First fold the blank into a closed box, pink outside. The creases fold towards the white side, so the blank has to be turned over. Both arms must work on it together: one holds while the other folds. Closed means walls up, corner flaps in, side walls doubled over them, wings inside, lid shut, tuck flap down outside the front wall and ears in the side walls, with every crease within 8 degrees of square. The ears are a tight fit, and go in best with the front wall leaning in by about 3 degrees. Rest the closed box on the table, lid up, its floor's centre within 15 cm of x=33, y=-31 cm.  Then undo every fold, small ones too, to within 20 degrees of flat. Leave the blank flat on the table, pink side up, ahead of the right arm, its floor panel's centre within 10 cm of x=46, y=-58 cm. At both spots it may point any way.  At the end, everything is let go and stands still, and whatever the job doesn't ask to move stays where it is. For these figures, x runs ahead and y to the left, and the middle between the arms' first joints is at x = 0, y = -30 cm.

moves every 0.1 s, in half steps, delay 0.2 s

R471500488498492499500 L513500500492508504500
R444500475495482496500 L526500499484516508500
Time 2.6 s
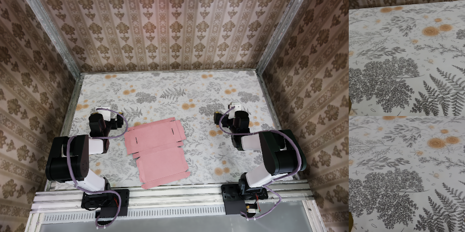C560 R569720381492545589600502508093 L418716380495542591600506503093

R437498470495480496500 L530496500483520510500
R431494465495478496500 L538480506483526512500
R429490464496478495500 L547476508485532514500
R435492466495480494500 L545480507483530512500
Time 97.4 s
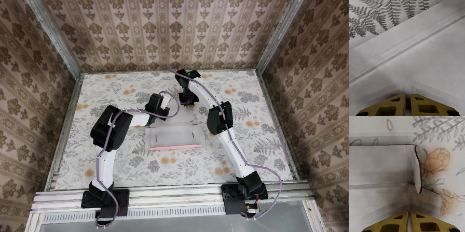C560 R522735401506600505600493507000 L488735398533570563588500453000

R500496503 L487552468483502510500
R499496502 L487552468483502510500
R499496502 L487552468483502510500
R499496502 L487552468483502510500
R499496502 L487552468483502510500
R499496502502500501516 L487552468483502510500
R499496502502500501516 L487552468483502510500
R500496500500500500512 L487552468483502510500
R496498499 L487552468483502510500
R494496501 L487552468483502510500
R496500499 L487552468483502510500
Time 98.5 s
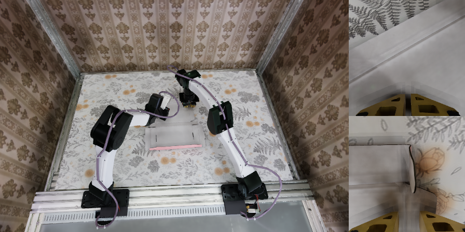C560 R522734401507600506599492507015 L488735398533570563588500453000

R500510493 L487552468483502510500
R502518487493500500500 L487552468483502510500
R504518488493500500500 L487552468483502510500
R503516490494500498500 L487552468483502510500
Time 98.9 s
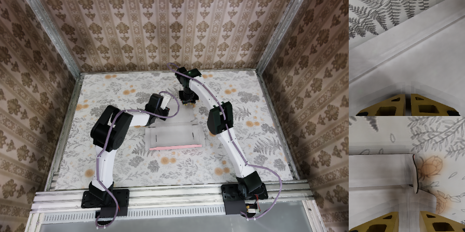C560 R521732402505599509600494507015 L488735398533570563588500453000

L487552468483502510500
R498496503 L487552468483502510500
L487552468483502510500
L487552468483502510500
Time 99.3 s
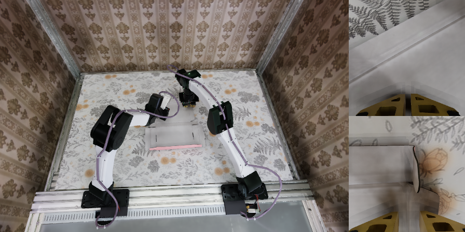C560 R522734401506600506600493507015 L488735398533570563588500453000

L487552468483502510500
L487552468483502510500
L487552468483502510500
L487552468483502510500
R498488496498498513500 L487552468483502510500
R496478489495498524500 L487552468483502510500
R506474489495496534500 L487552468483502510500
R515474494495496539500 L487552468483502510500
R519472504501494538500 L487552468483502510500
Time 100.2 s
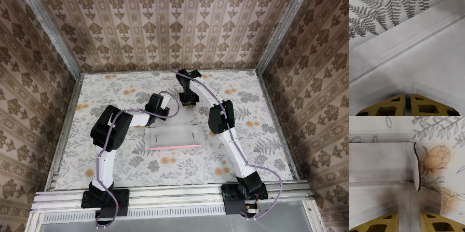C560 R522735399500600503600499507015 L489735398533570563588500453000

R513472512506494532500 L487552468483502510500
R504472515509494522516 L487552468483502510500
R494472511509494514516 L487552468483502510500
R491470508509494512509 L487552468483502510500
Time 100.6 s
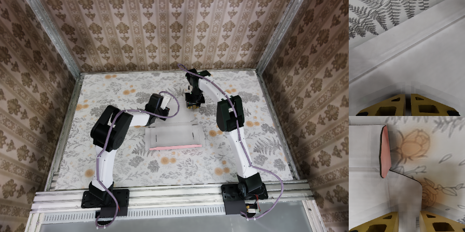C560 R526735398487599499599513505022 L489735398533570563588500453000

R495472506507494508500 L487552468483502510500
R496472505507496508500 L487552468483502510500
R496472505508496506500 L487552468483502510500
R496478505508496506500 L487552468483502510500
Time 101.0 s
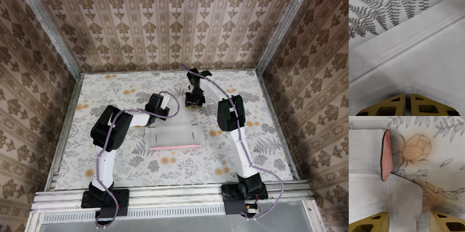C560 R526735399485599499599515506031 L489735398533570563588500453000

R497486508506498505500 L487552468483502510500
R498494509505500504500 L487552468483502510500
R500506507 L487552468483502510500
R500512503 L487552468483502510500
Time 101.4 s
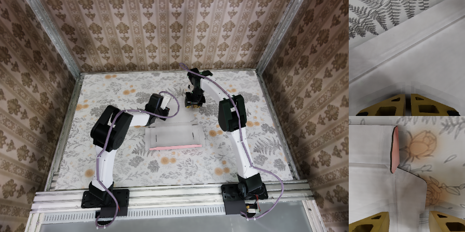C560 R525733399483598501598517508031 L489735398533570563588500453000

R502512501 L487552468483502510500
R502506504 L487552468483502510500
R502504504 L487552468483502510500
R502504504 L487552468483502510500
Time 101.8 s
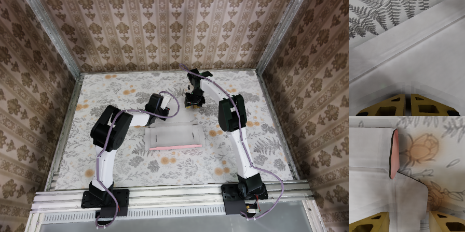C560 R525734398482598501598518508031 L489735398533570563588500453000

R502504504 L487552468483502510500
R502504504 L487552468483502510500
R502504504 L487552468483502510500
R500504503 L487552468483502510500
R502504501 L487552468483502510500
R502504501 L487552468483502510500
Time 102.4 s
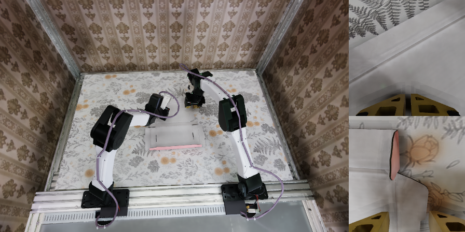C560 R525734399482598501598518508031 L489735398533570563588500453000

L487552468483502510500
R502504501 L487552468483502510500
L487552468483502510500
L487552468483502510500
R493504500 L487552468483502510500
R486504499 L487552468483502510500
R478504496 L487552468483502510500
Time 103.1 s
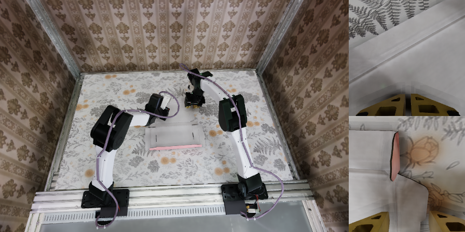C560 R525734399482598502598518508031 L489735398533570563588500453000

R472504494 L487552468483502510500
R478504496 L487552468483502510500
R479506494 L487552468483502510500
R483508490 L487552468483502510500
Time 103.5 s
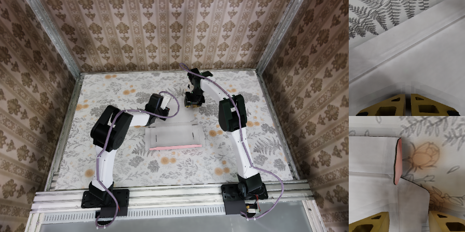C560 R524733400481598504598519508031 L489735398533570563588500453000

R486504489494500501500 L487552468483502510500
R487498490 L487552468483502510500
R487494490495500504500 L487552468483502510500
R487490490494500505500 L487552468483502510500
R486486492495500506500 L487552468483502510500
R486482492495500506500 L487552468483502510500
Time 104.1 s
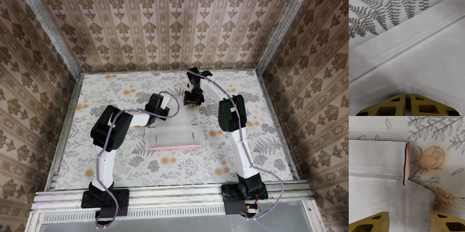C560 R523733400480598504598519509031 L489735398533570563588500453000

R486480489495498506500 L487552468483502510500
R487480490496498505500 L487552468483502510500
R490482490 L487552468483502510500
R492482491 L487552468483502510500
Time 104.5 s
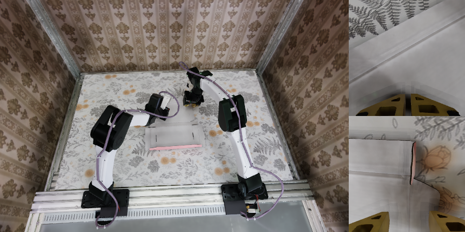C560 R522732400478598504597521509031 L489735398533570563588500453000

R492482491 L487552468483502510500
R492482491 L487552468483502510500
R492482491 L487552468483502510500
R492484491 L487552468483502510500
R494490491 L487552468483502510500
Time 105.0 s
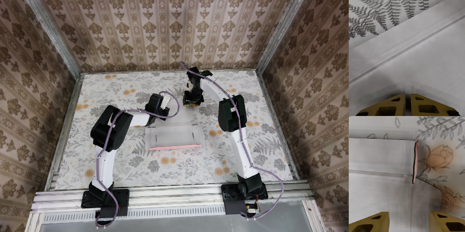C560 R522732400477597503597522509031 L489735398533570563588500453000

R498496493 L487552468483502510500
R499498494 L487552468483502510500
L487552468483502510500
L487552468483502510500
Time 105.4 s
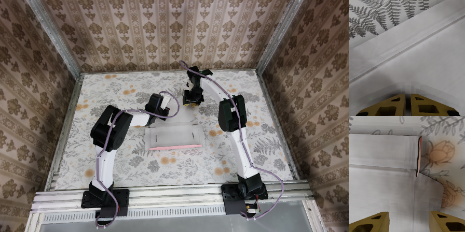C560 R522730399477597502597523509031 L489735398533570563588500453000

L487552468483502510500
R513502502501502496500 L487552468483502510500
R523506502502502491500 L487552468483502510500
R530508503501502488500 L487552468483502510500
R527508501501500488500 L487552468483502510500
R524508501500500490500 L487552468483502510500
R523508500500500490500 L487552468483502510500
R522514501500500490500 L487552468483502510500
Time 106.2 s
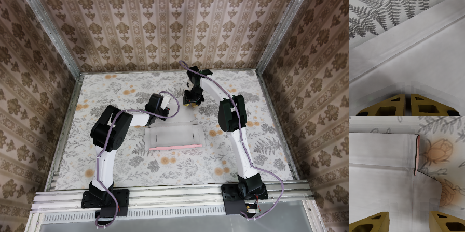C560 R522730399478597502597522508031 L489735398533570563588500453000

R520520503502500491500 L487552468483502510500
R519522502500500493500 L487552468483502510500
R519528502500500493500 L487552468483502510500
R518532503500500493500 L487552468483502510500
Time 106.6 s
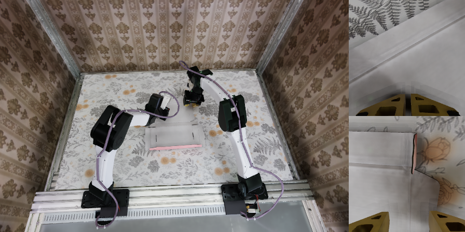C560 R523731399479598501597521508031 L489735398533570563588500453000

R516534505502500494500 L487552468483502510500
R515530506503500492500 L487552468483502510500
R515526506503500492500 L487552468483502510500
R514520511505500494500 L487552468483502510500
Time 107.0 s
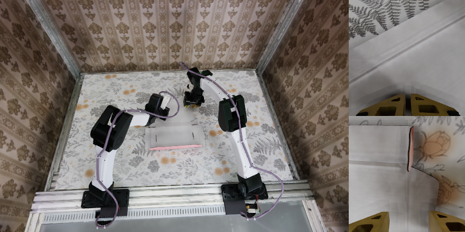C560 R523733398479598500598521508031 L489735398533570563588500453000

R514520511505500494500 L487552468483502510500
R514520508504500495500 L487552468483502510500
R514520508504500495500 L487552468483502510500
R512516507 L487552468483502510500
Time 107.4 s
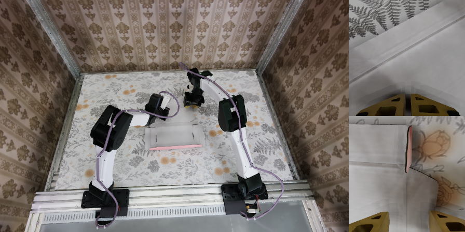C560 R523733398480598500598520508031 L489735398533570563588500453000

R512512507 L487552468483502510500
R511512508 L487552468483502510500
R511512508 L487552468483502510500
R505510506 L487552468483502510500
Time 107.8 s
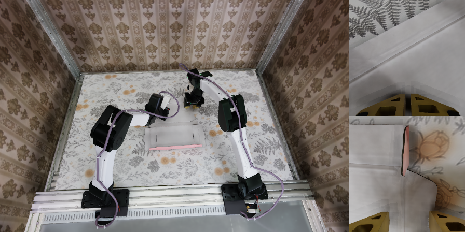C560 R523734398480598500598520508031 L489735398533570563588500453000

R498510506 L487552468483502510500
R494510505 L487552468483502510500
R489510504 L487552468483502510500
R482510504 L487552468483502510500
R478510503 L487552468483502510500
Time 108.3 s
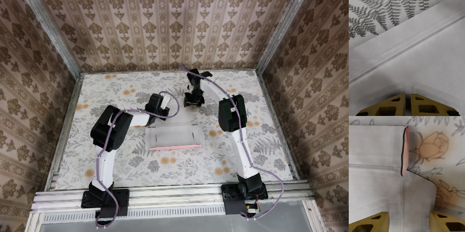C560 R524734398480598501598519508031 L489735398533570563588500453000

R477510500 L487552468483502510500
R478508496 L487552468483502510500
R476510495 L487552468483502510500
R478510493 L487552468483502510500
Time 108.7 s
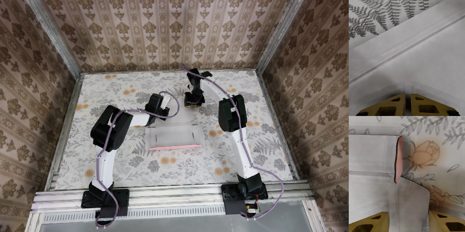C560 R525734400483598504598517509031 L489735398533570563588500453000

R478510493 L487552468483502510500
R479510492494500501500 L487552468483502510500
R483508490494502501500 L487552468483502510500
R486508489 L487552468483502510500
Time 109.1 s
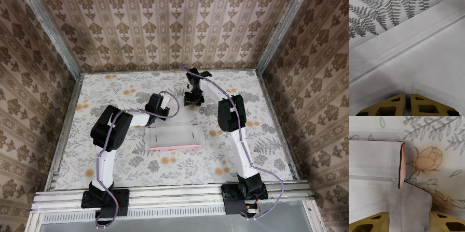C560 R524734400483598504598516508031 L489735398533570563588500453000

R486508489 L487552468483502510500
R486508489 L487552468483502510500
R487508490495498504500 L487552468483502510500
R487500490495496506500 L487552468483502510500
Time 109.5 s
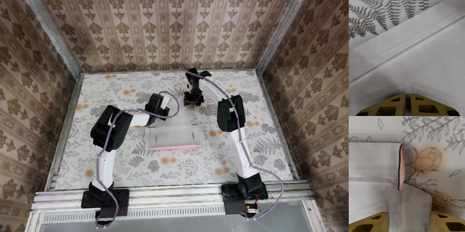C560 R524734401484599504599516507031 L489735398533570563588500453000

R489494492497496508500 L487552468483502510500
R490488490496496509500 L487552468483502510500
R490482490496496512500 L487552468483502510500
R489478492496496512500 L487552468483502510500
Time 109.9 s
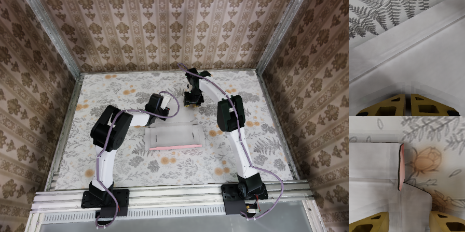C560 R524734400484599504599516507032 L489735398533570563588500453000

R488472493498496513500 L487552468483502510500
R488468493496496515500 L487552468483502510500
R488464493498496516500 L487552468483502510500
R488464493496496515500 L487552468483502510500
R500468497500498510500 L487552468483502510500
R515470504 L487552468483502510500
R522474507 L487552468483502510500
R527474508 L487552468483502510500
